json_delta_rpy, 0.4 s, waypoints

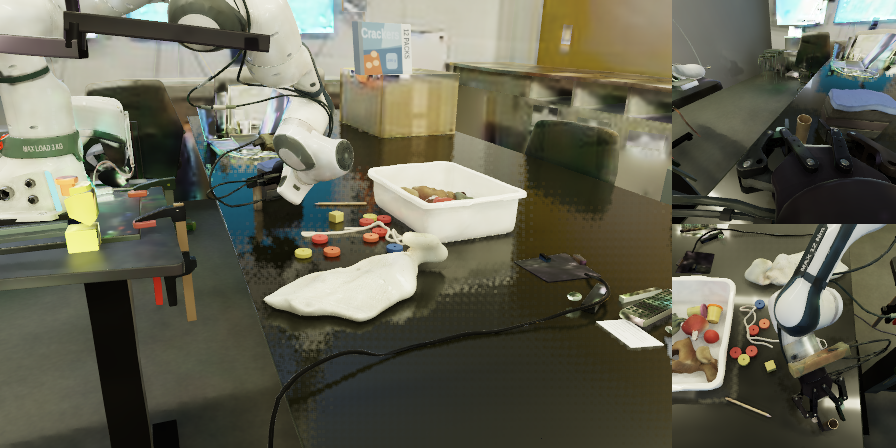R 442 289 78, -43 84 -34, 89 45 0, 55. Camera 195 -1127 463, 30 90 -33, 95 -31 0

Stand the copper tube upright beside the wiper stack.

{"arm": {"position": {"x": 8.7, "y": -31.9, "z": 61.9}, "rotation": {"roll": -0.2, "pitch": 2.2, "yaw": -0.1}, "grip": 0.85}}
